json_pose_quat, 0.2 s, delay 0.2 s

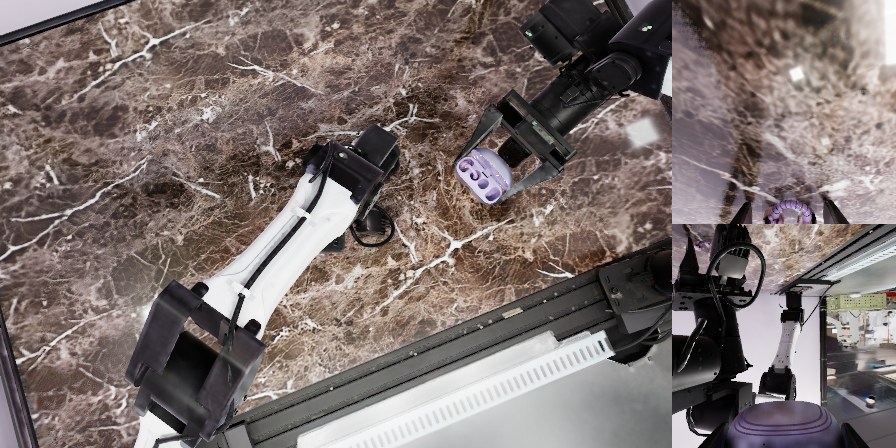R 212 -135 193, -32 89 -34, -94 -33 3, 65. L 267 80 14, 10 26 -96, -93 38 1, 42. Camera 126 91 766, 17 -7 -98, -37 -93 0
{"right": {"position": [0.212, -0.135, 0.193], "rotation": [0.324, -0.663, 0.480, 0.475], "gripper": 0.065}, "left": {"position": [0.267, 0.080, 0.014], "rotation": [0.117, -0.551, 0.822, 0.082], "gripper": 0.042}}

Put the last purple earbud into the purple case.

{"right": {"position": [0.213, -0.135, 0.193], "gripper": 0.060}, "left": {"position": [0.267, 0.081, 0.012], "rotation": [0.119, -0.551, 0.822, 0.084], "gripper": 0.034}}
